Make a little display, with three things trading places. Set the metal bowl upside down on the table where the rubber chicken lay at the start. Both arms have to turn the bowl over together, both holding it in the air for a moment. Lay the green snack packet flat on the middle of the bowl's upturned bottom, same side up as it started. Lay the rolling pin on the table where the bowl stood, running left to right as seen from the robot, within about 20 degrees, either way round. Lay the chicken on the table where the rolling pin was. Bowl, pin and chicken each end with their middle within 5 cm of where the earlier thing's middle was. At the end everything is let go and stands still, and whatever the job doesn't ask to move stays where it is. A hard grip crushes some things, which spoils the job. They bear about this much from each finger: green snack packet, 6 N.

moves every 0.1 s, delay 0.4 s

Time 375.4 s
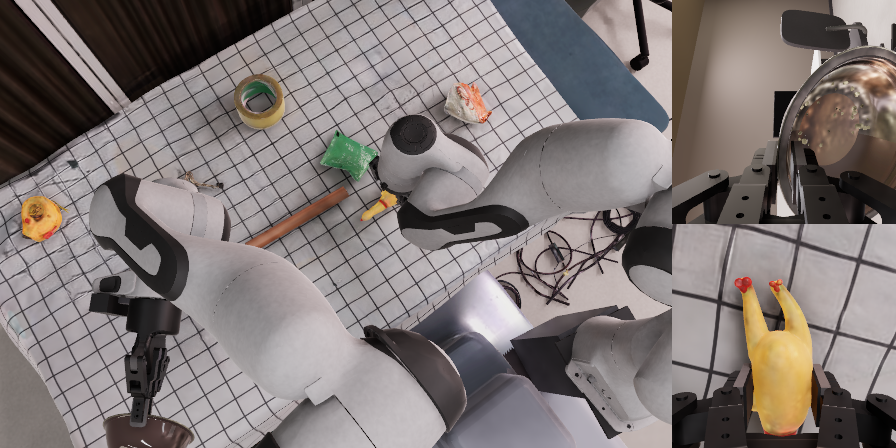C577 R528791334500600500572500431036e598648287 L431711229494500400501600500009e504641234

R502458499 L522518514497493503492
R500457501499508500522 L525520516497492503492
R497459503499514500522 L530523518497491503492
R497467503498515499519 L528521517497491503492
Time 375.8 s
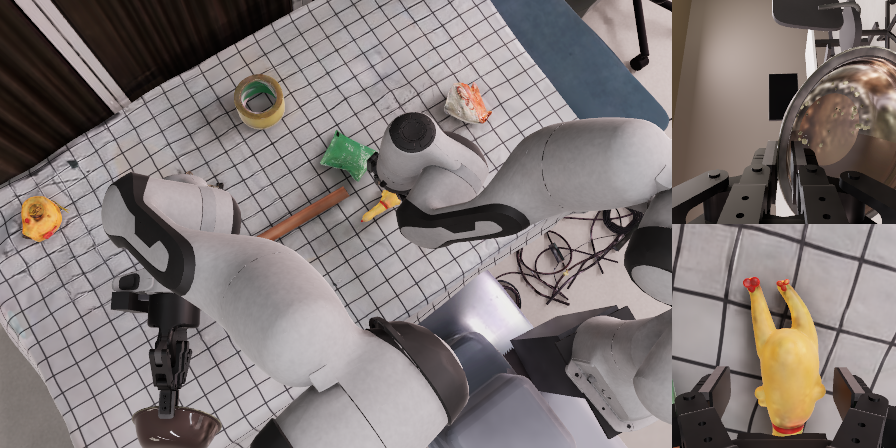C577 R527788335500600500572500430062e598647287 L440716231501502400503600502009e505642236

R494477505498517500510 L531524519497491503492
R492485505498520500500 L533526520496490503492
R493492504498518500500 L529523518496491503492
R492497506498519499500 L531524519496491503492
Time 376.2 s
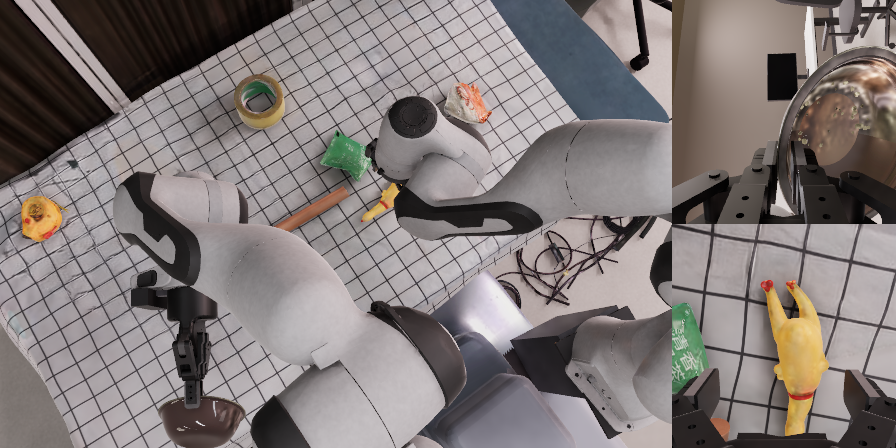C577 R526777337500600501566501425079e602643283 L447721235508501400503600502009e505644240

R489502508498520499500 L533526520496490503492
R489504507498518499500 L529523518497491503492
R487507508498519500500 L531524519496491502492
R486508509498521500500 L533525519496490502492
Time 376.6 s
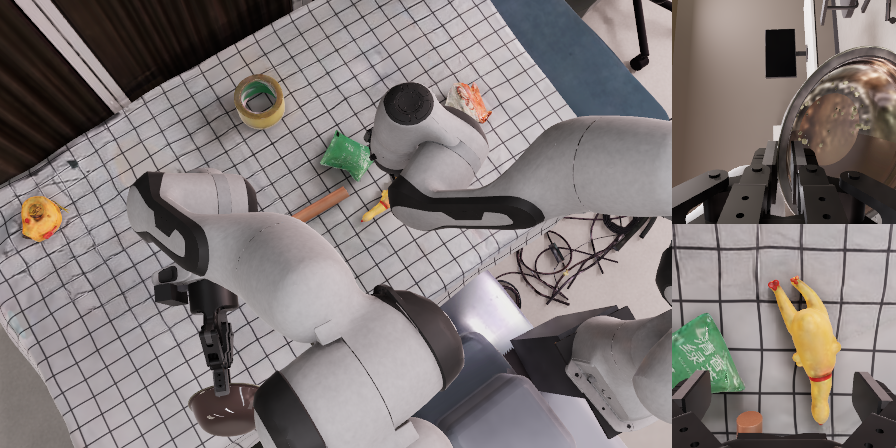C577 R523772339500600501552501414085e603642282 L457727239516501401503600501009e505647245

R488507508498518500500 L529523517496491502492
R487507509498519499500 L531525518496491502492
R486507510498520499500 L533526519496490503492
R487506508498518499500 L529523517496491503492
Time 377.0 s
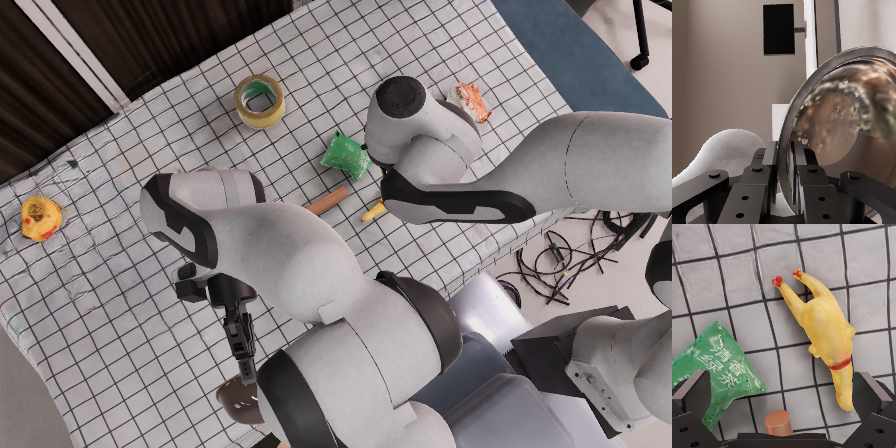C577 R521772342500600501535501406085e601644284 L466733243524500403503600501009e505651249

R486507510498520500500 L529527517495491502492
R485507511498522500500 L530531517495491502492
R488506509498518499500 L523527514496493502492
R486507510498519499500 L519533513496494502492
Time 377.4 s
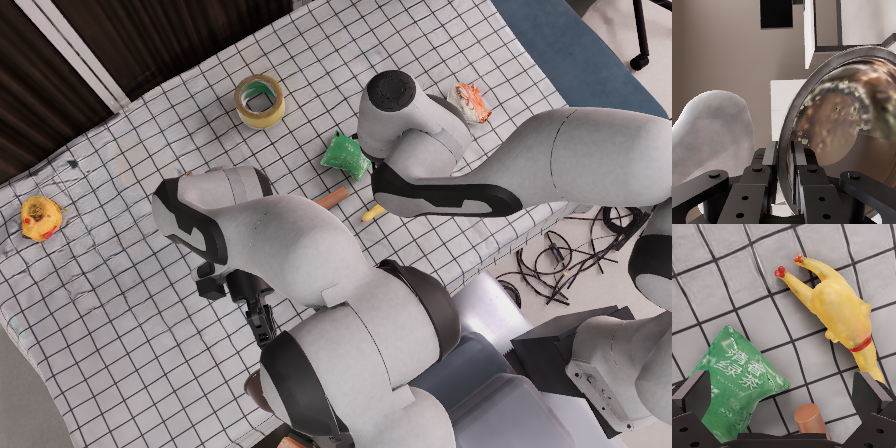C577 R518774345500600501516501401085e598646285 L475740247533500405503600501009e506654253

R485507510499521499500 L516537512496495503492
R487506508499517500500 L512533510497496503492
R487506509499517500500 L508536507498497503492
R488506508498517500500 L506536506498498503492
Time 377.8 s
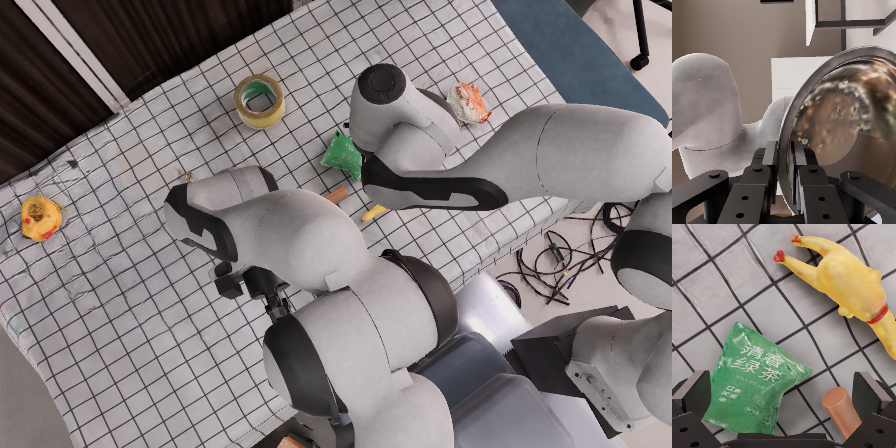C577 R514775348500600501497501400085e595649287 L483746250540498408504600500009e506658257

R488505509498517499500 L504536505499498503492
R490504507498513499500 L503529505499499503492
R491504506499511499500 L502527504499499503492
R492504504499510499500 L502525504499499503492
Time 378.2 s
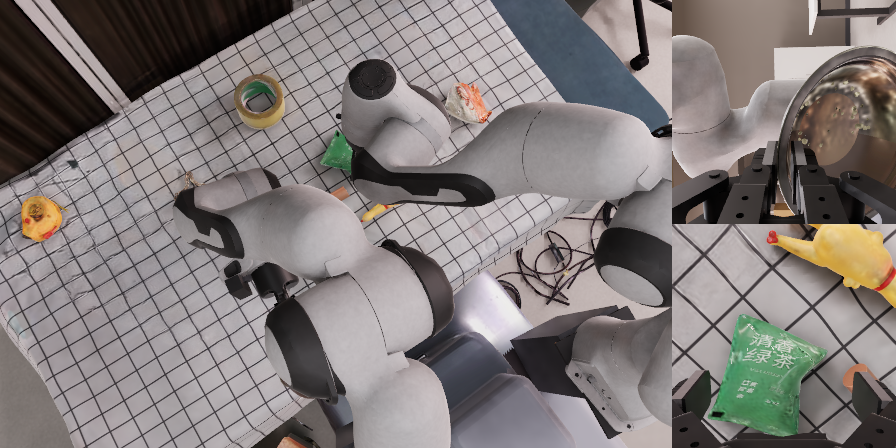C577 R511776351499600501479501402085e592652289 L487752252543497410504600498009e506663261

R493504504499509500500 L502524503499499503492
R493503503499508500500 L502524503499499503492
R493503503499508500500 L502523503499498503492
R494503503499508499500 L502523502499498503492
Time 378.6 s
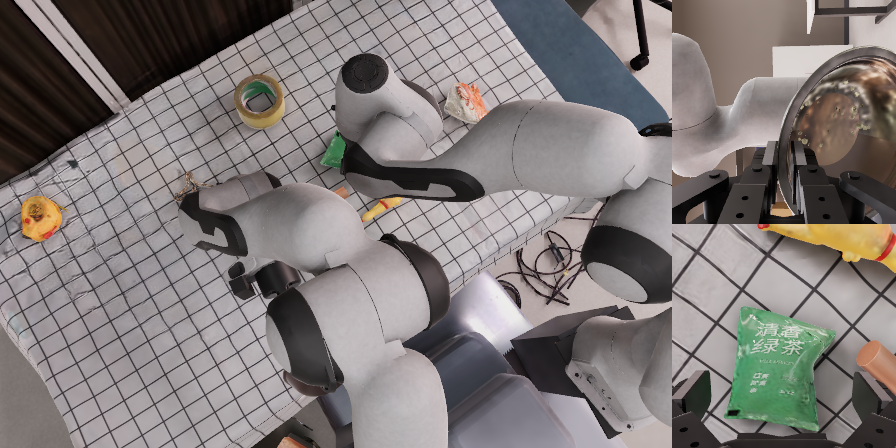C577 R509777353500600501466501406085e589654290 L488758253543497410504600498009e505666264

R494503503498508499500 L501523502499498503492
R495502502498506499500 L501520502499499502492
R496502502499504500500 L501518502499499502492
R497501501 L501515502
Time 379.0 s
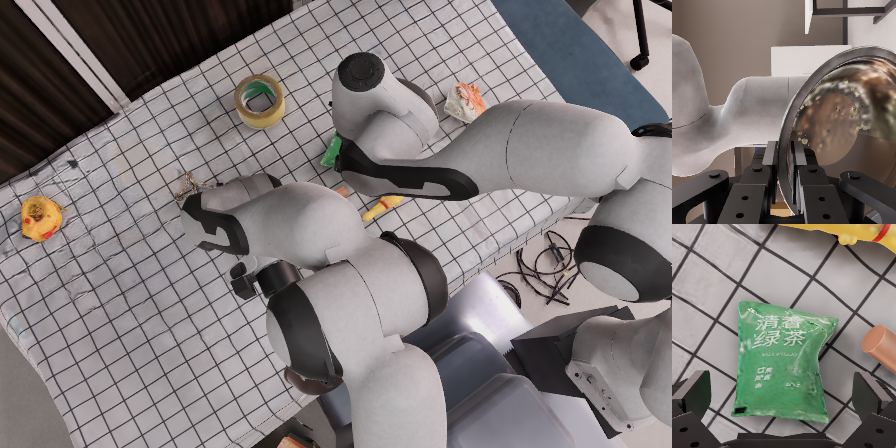C577 R507778354500600501459501409085e588655290 L488761253543497410503600498009e505668265

R498501499 L501514502
R498501499 L501513502499498502492
R498501499 L501513501499498502492
R498500499 L501512501
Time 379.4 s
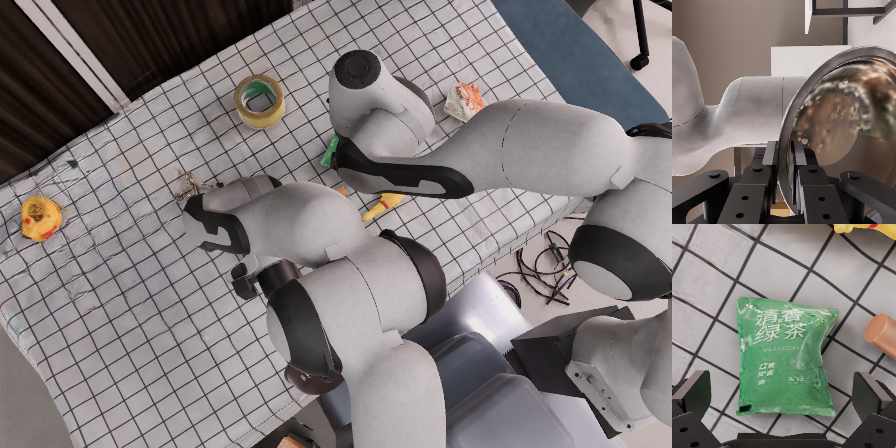C577 R506778355500600501454501411085e587657291 L488763253543497410503600498009e505670266

L501509500
L500505500
hold
hold
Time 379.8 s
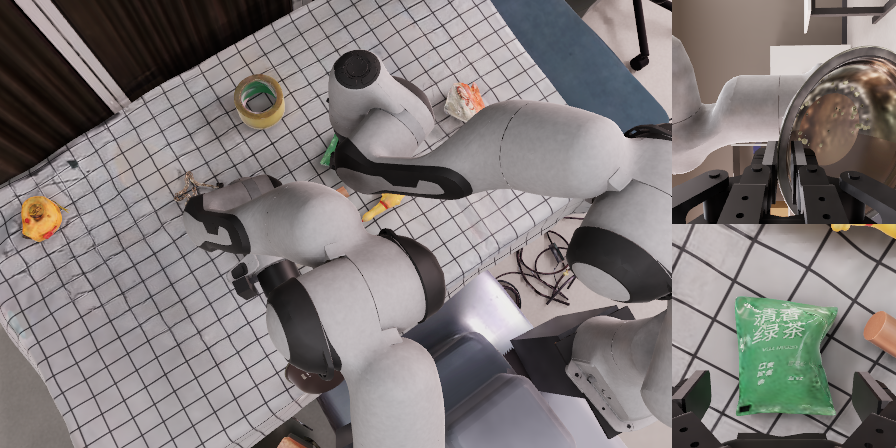C577 R506779355500600501453500412085e587657290 L488765253543497410503600498009e505671267

L500497501
L501497501
L501497500
L501497499
